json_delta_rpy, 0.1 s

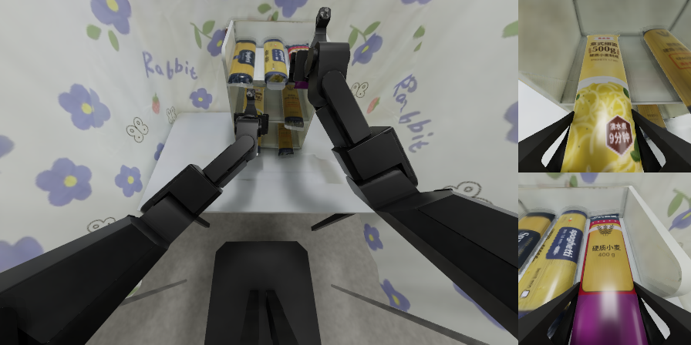R 718 -124 352, 85 -2 -52, -2 -100 -1, 74. L 678 46 193, 84 -4 -54, -5 -100 -1, 74. Base. Camera 218 26 587, 50 -1 -87, -1 -100 1

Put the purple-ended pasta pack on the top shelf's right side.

{"right": {"position": {"x": 1.0, "y": -0.8, "z": -1.6}, "rotation": {"roll": -0.2, "pitch": 0.2, "yaw": -0.2}, "grip": 0.33}, "left": {"position": {"x": 0.1, "y": -0.4, "z": -0.7}, "rotation": {"roll": 0.1, "pitch": 0.2, "yaw": 0.0}, "grip": 0.34}}
